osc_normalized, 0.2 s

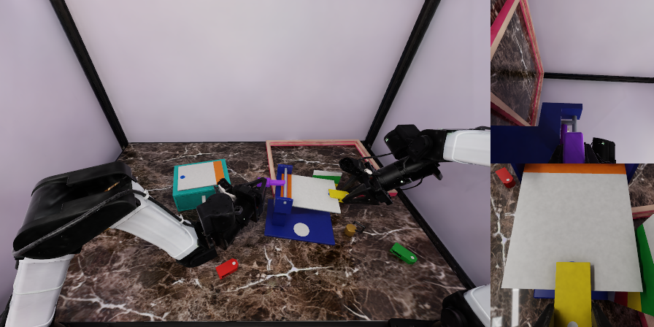R 291 -267 143, 11 70 -71, 99 -15 0, 28. L 320 -43 159, 83 -56 4, 2 10 99, 14. Camera -89 1 581, 76 1 -65, 0 -100 -1

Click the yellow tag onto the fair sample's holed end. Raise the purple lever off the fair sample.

[-0.005, 0.030, -0.011, 0.012, 0.011, 0.004, 1.00, 0.006, 0.012, 0.000, 0.000, 0.000, 0.000, 1.00]
